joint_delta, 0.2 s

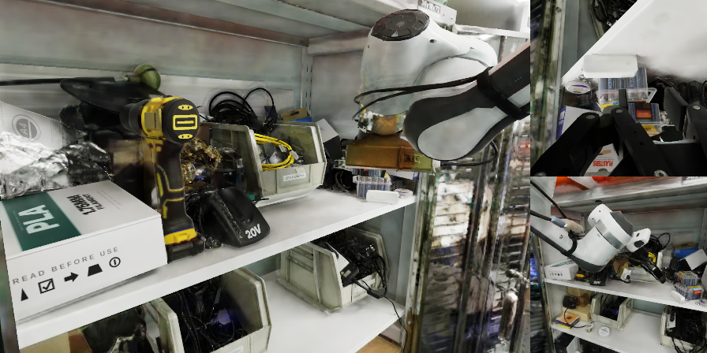R joints 11 6 -14 -114 -53 148 77, 700 -90 403, 55 -46 -70, 65 76 0, 38. Camera 165 446 536, 87 -45 -20, -46 -89 2

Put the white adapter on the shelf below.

R497490492479472497535499
